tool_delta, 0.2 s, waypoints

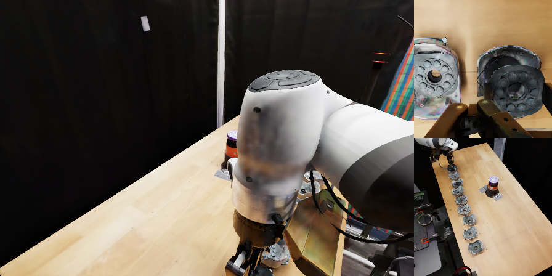R 76 385 218, -2 100 -2, -60 -2 -80, 55. Camera 442, 0 46 89, 100 0 0

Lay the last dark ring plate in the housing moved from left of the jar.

R500495513503501501485
